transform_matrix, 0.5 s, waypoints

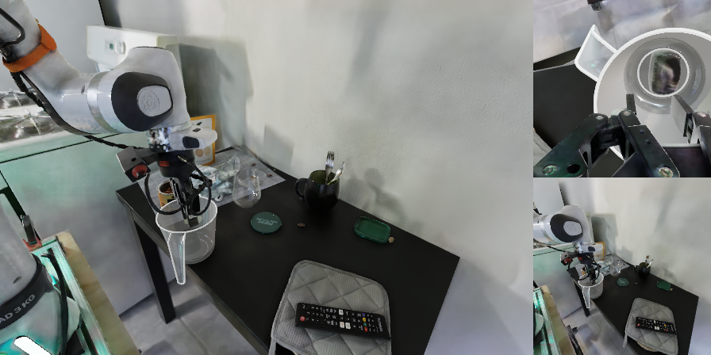R 313 -2 114, -3 -19 -98, 21 96 -19, 40. Camera 102 -438 513, 61 58 -53, 70 -71 3
matrix: -0.978 0.205 -0.027 0.313 0.207 0.960 -0.189 -0.002 -0.013 -0.190 -0.982 0.114; gripper: 0.040

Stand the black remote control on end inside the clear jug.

matrix: -0.928 0.373 0.013 0.322 0.366 0.916 -0.164 -0.061 -0.073 -0.147 -0.986 0.182; gripper: 0.053
